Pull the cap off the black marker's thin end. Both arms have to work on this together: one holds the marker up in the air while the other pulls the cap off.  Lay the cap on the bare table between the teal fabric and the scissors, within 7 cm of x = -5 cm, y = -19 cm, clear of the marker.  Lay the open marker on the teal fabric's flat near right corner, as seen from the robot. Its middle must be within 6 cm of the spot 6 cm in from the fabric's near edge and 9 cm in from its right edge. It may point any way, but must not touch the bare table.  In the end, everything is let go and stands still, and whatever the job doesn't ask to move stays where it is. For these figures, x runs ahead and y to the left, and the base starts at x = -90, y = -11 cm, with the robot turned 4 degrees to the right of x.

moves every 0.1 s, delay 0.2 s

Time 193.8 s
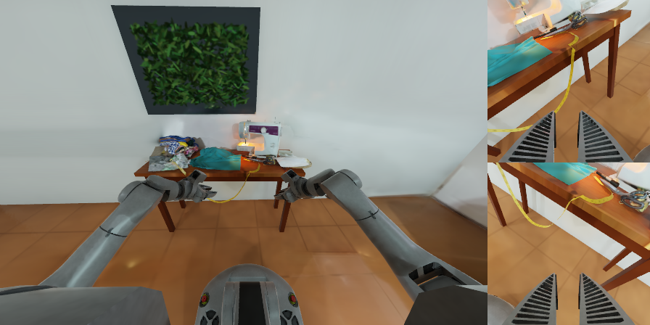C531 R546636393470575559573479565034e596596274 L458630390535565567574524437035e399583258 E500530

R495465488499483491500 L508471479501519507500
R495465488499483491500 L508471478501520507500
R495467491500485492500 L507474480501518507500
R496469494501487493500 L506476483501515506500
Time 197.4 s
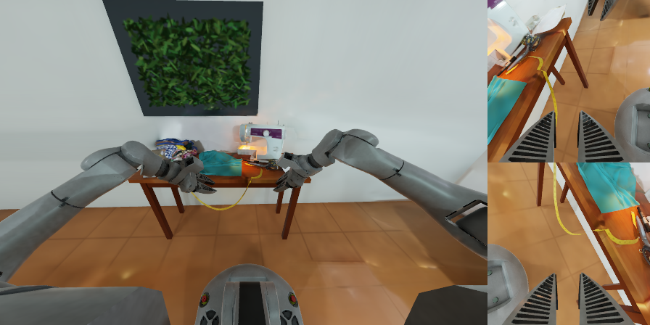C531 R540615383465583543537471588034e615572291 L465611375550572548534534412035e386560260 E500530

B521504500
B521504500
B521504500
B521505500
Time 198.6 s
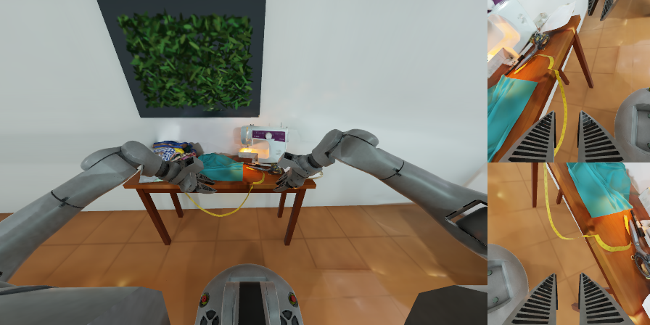C531 R540615383465583542537471588034e615572291 L465611375550572548534534412035e386560260 E500530

B521505500
B521505500
B522505500
B522505500
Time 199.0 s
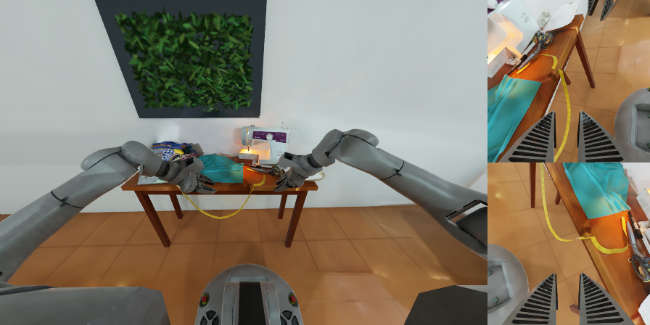C531 R540615383465583542537471588034e615572291 L465611375550572548534534412035e386560260 E500530

B522505500
B522504500
B521504500
B521504500
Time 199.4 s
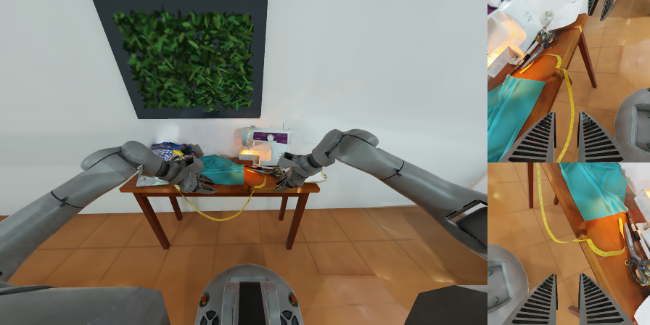C531 R540615383465583542537471588034e615572291 L465611375550572548534534412035e386560260 E500530

B521505500
B521505500
B521505500
B522505500
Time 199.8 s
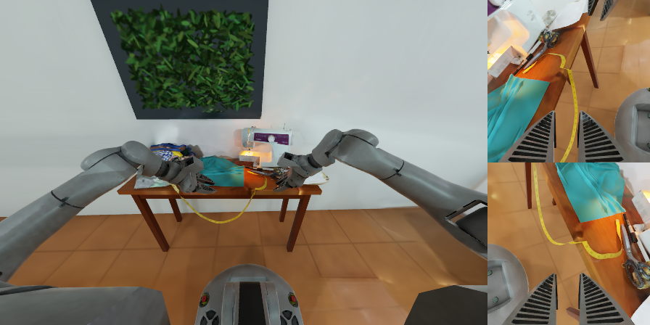C531 R540615383465583542537471588034e615572291 L465611375550572548534534412035e386560260 E500530

B522504500
B522504500
B522504500
B521505500
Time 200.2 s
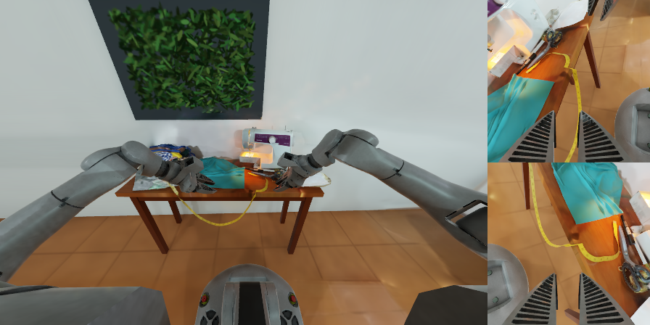C531 R540615383465583542537471588034e615572291 L465611375550572548534534412035e386560260 E500530

B521505500
B521505500
B521505500
B521505500
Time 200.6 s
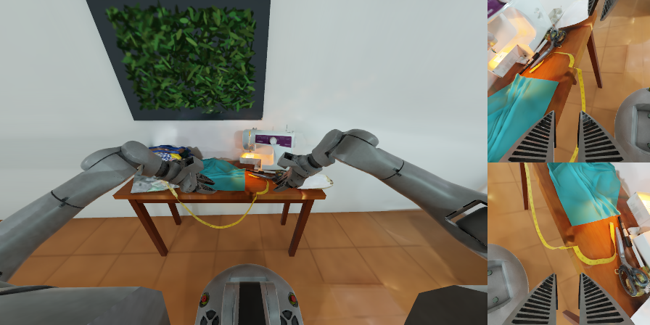C531 R540615383465583542537471588034e615572291 L465611375550572548534534412035e386560260 E500530

B521505500
B522504500
B522504500
B522504500
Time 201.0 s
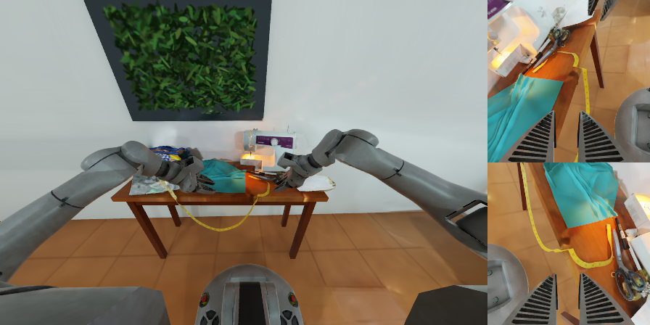C531 R540615383465583542537471588034e615572291 L465611375550572548534534412035e386560260 E500530

B522505500
B521505500
B521505500
B521505500
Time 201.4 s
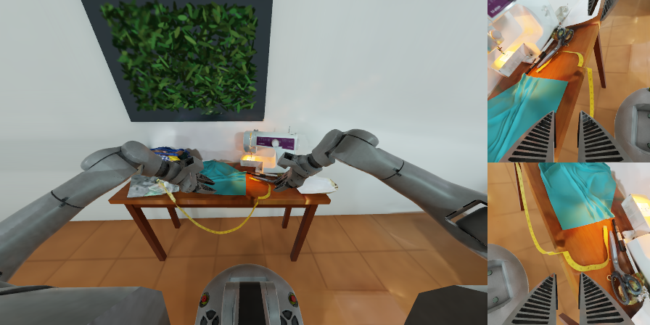C531 R540615383465583542537471588034e615572291 L465611375550572548534534412035e386560260 E500530

B521505500
B521504500
B521504500
B522504500
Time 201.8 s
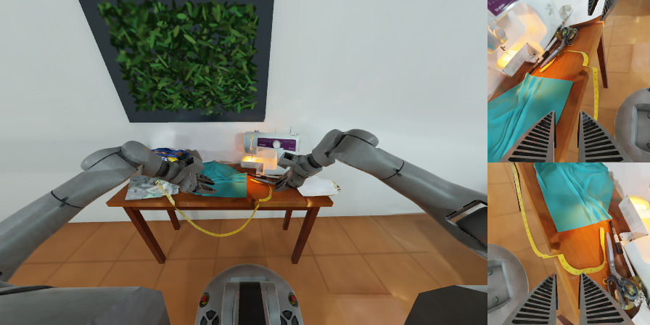C531 R540615383465583542537471588034e615572291 L465611375550572548534534412035e386560260 E500530

B522505500
B522505500
B522505500
B521505500
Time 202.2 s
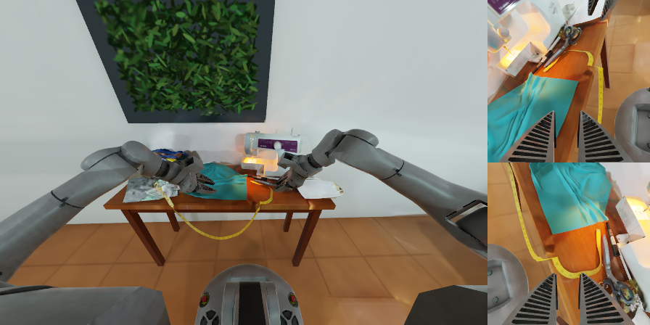C531 R540615383465583542537471588034e615572291 L465611375550572548534534412035e386560260 E500530

B521505500
B521505500
B521504500
B522504500
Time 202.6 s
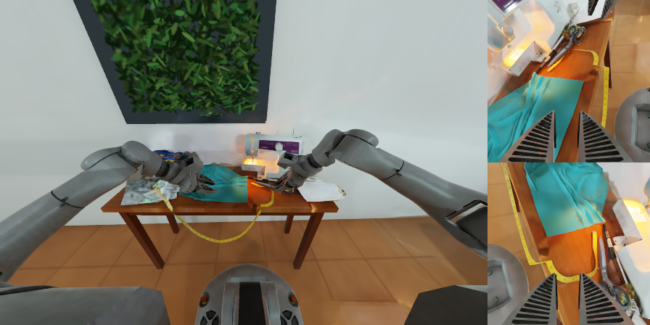C531 R540615383465583542537471588034e615572291 L465611375550572548534534412035e386560260 E500530

B522504500
B522505500
B521505500
B521505500
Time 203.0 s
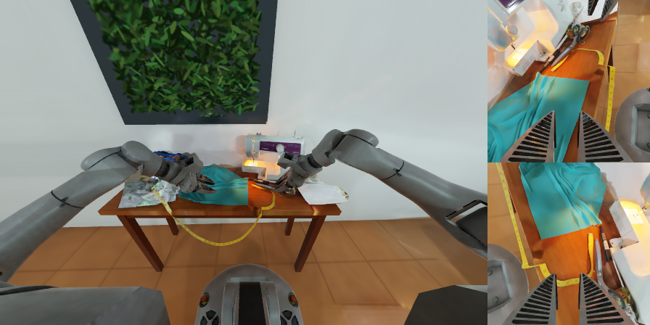C531 R540615383465583542537471588034e615572291 L465611375550572548534534412035e386560260 E500530

B521505500
B521505500
B522504500
B522504500
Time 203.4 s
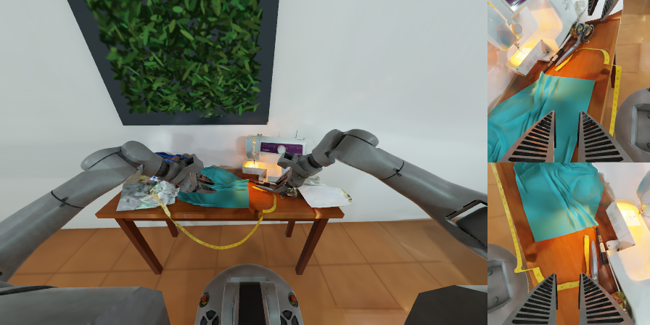C531 R540615383465583542537471588034e615572291 L465611375550572548534534412035e386560260 E500530

B522504500
B522505500
B521505500
B521505500
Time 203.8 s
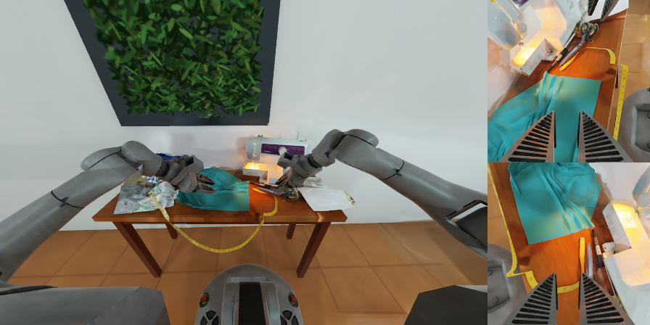C531 R540615383465583542537471588034e615572291 L465611375550572548534534412035e386560260 E500530

B521505500
B521505500
B522505500
B517504500
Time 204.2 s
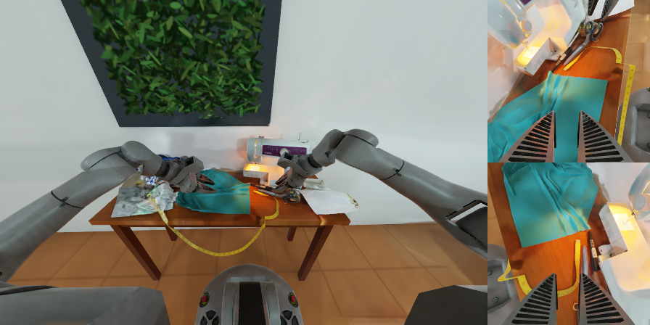C531 R540615383465583542537471588034e615572291 L465611375550572548534534412035e386560260 E500530

B512503500
B507502500
hold
hold
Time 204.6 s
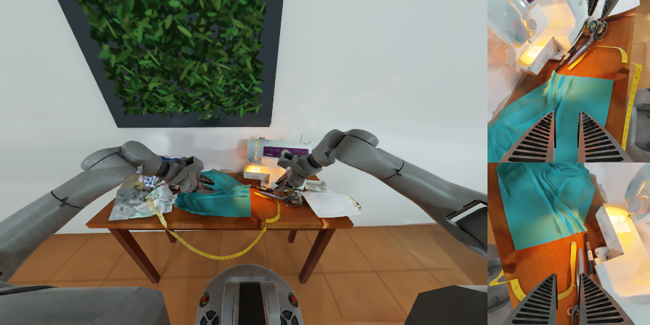C531 R540615383465583542537471588034e615572290 L465611375550572548534534412035e386560260 E500530

hold
hold
R495505506500499499488
R490509512499498499488
R480513525498498499494
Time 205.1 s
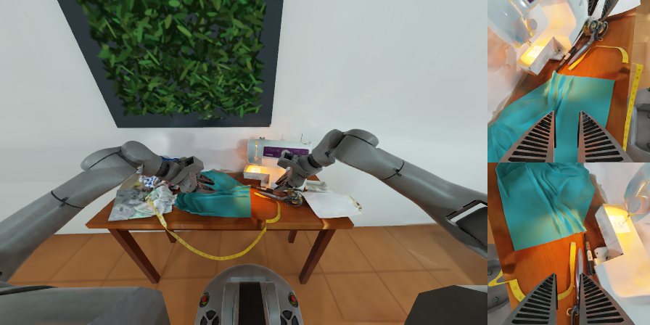C531 R539617383465584542537471589029e613572293 L465611375550572548534534412035e386560260 E500530

R473518534498497498500
R467517538498496499500
R466517539498496499500
R471517539498497499500
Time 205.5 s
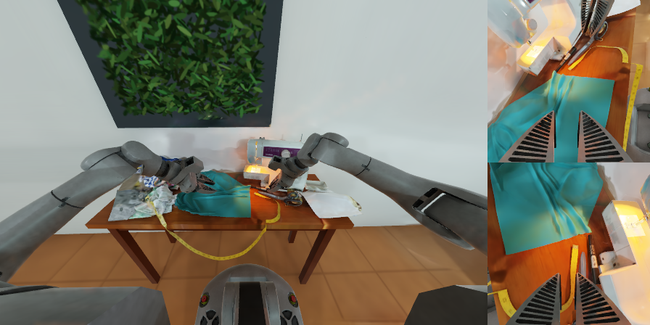C531 R530626393466587536533475591022e604572301 L465611375550572548534534412035e386560260 E500530

R476517538498497499500
R486515536
R492514534
R498512527
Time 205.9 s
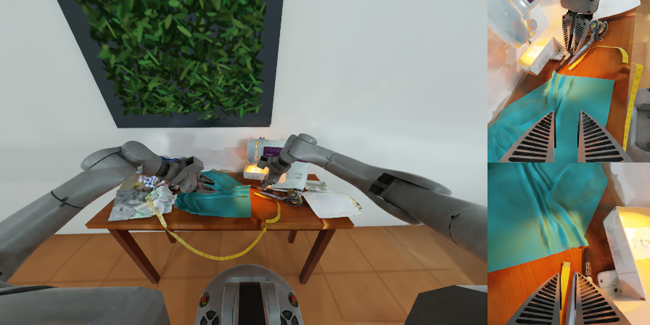C531 R522635407467589532529477593022e591570310 L465611375550572548534534412035e386560260 E500530

R499510522
R500506516
R499504511
R499503508
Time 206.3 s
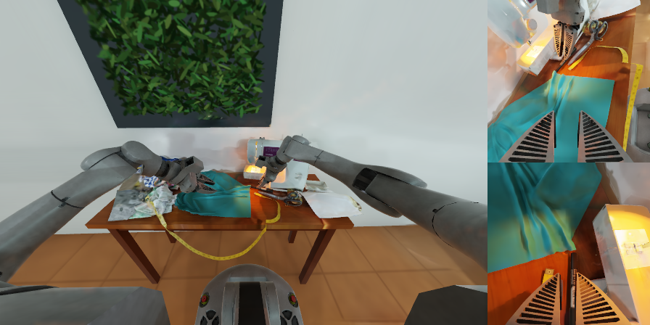C531 R522639415467589532529478593022e585569313 L465611375550572548534534412035e386560260 E500530

R499502506
R499501504
R499500503
hold
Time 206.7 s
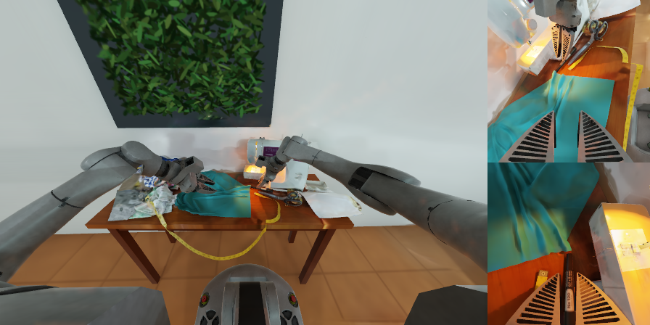C531 R522640417467589532529478593022e583569314 L465611375550572548534534412035e386560260 E500530

hold
hold
hold
hold
hold
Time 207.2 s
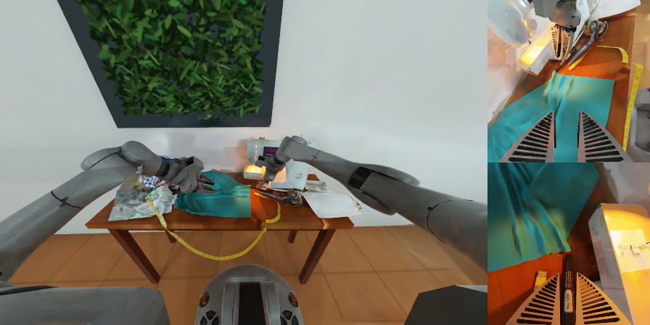C531 R522640417467589532529477593022e583569314 L465611375550572548534534412035e386560260 E500530

hold
R501507502
R501513504499500500500
R500515503
R499511502498500500500
R500508501
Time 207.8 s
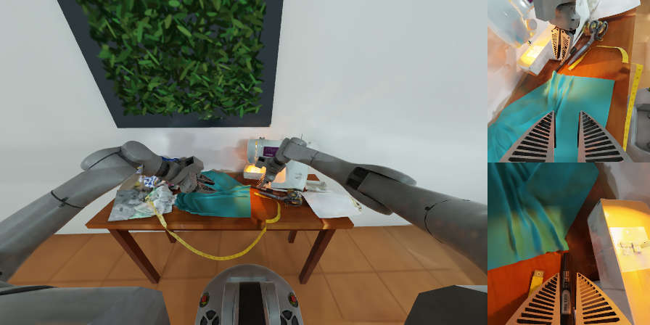C531 R522643419467589532529477593022e581569315 L465611375550572548534534412035e386560260 E500530

R500506501
R500506501
R500506500
R500506500
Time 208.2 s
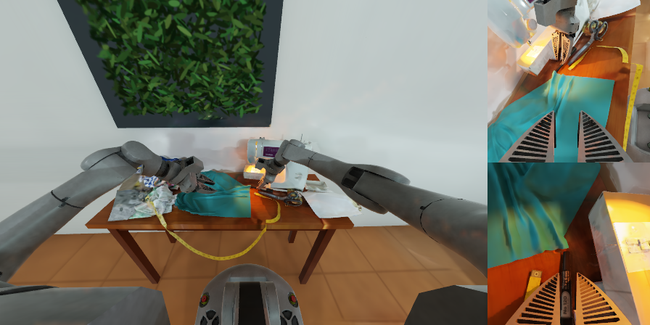C531 R522646420467589531529479593022e579569315 L465611375550572548534534412035e386560260 E500530

R500507500
R500507500
R500505499
R500503498
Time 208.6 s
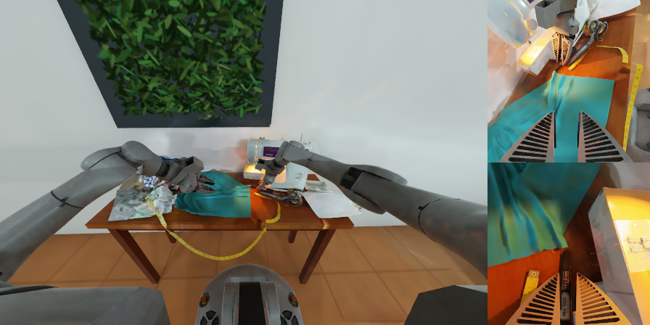C531 R522648421467589531529478593022e578570315 L465611375550572548534534412035e386560260 E500530

R500503498
R500502499
hold
hold
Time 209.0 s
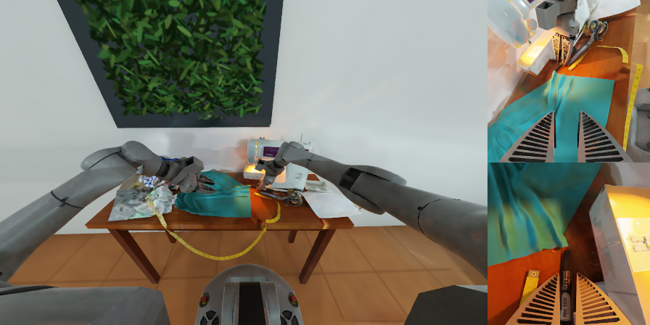C531 R522649420467589531529479593022e577570315 L465611375550572548534534412035e386560260 E500530

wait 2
R500501499500500500478
R500501499500500500478
R500500500500500500487
R500500499500500501487
R500500499500500501487
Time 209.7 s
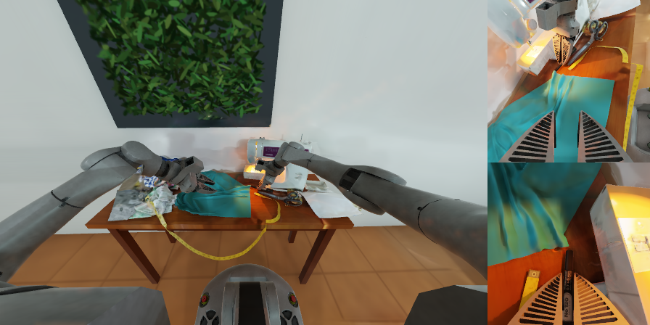C531 R522649420467589531529478593014e578570315 L465611375550572548534534412035e386560261 E500530

R501496496 L509502501499502499500
R501491494 L518503502498504499500
R502489488 L535501505497507498500
R502490483 L547500508497510497500
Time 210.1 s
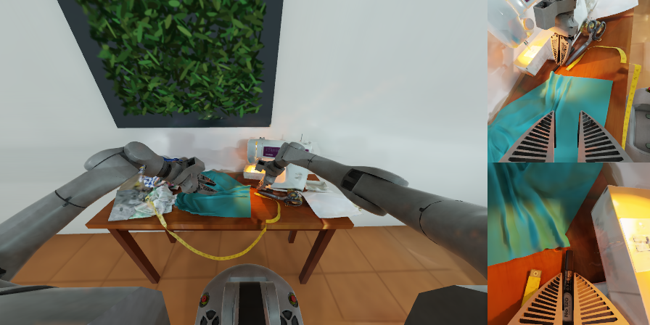C531 R522648419467589531528478593014e580571314 L468613375552573544532532411035e387561265 E500530

R504491480 L551496512497511496500e515496546
R504490480 L552495514497511496500e519494548
R508477476 L552493516497511497500
R511465471 L555494514496511496500
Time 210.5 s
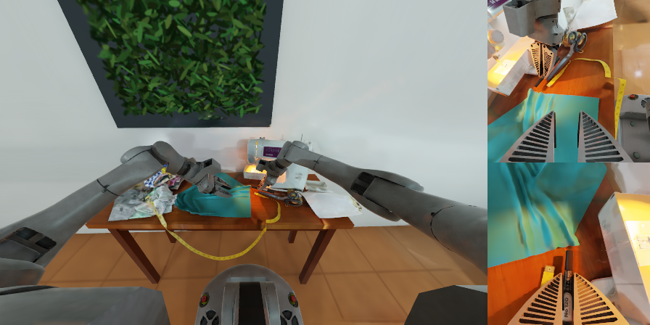C531 R523644412466589531528478593014e587571311 L489617376561574530519523404035e393561280 E500530

R522465467501499499490 L555495514497511496500
R530471462503497499490 L556498511496512496500e534489545
R539482460505495498490 L557498510496512496500e537483545
R544492459506493498490 L555494515497511496500
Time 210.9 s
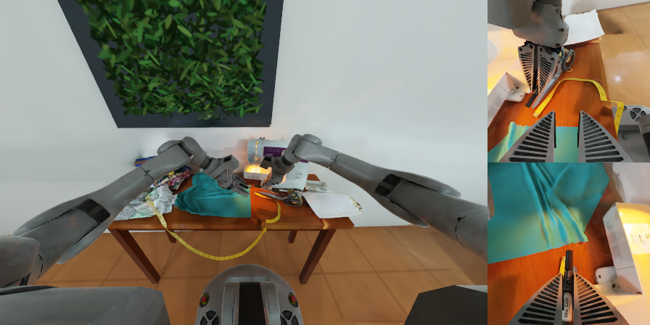C531 R529630400465588532526476594014e601570304 L511620378568573512503513401035e405560298 E500530

R541498462506493498490 L551495511497510497500
R537501465505494497490 L545497506497509497500
R526502474503496498490 L532498505498506498500e529482522
R518502482501497499490 L522499504499504499500e521480516
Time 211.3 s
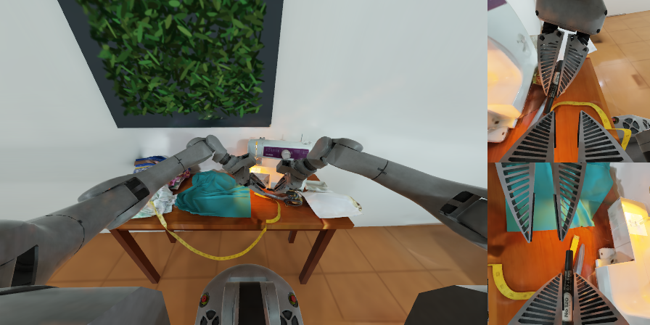C531 R543626388464586537518467593014e617568290 L528620382571570500491509401035e418556312 E500530

R509501490 L509494507
R503500497 L504494504
L502498501
R499497500 L502499500
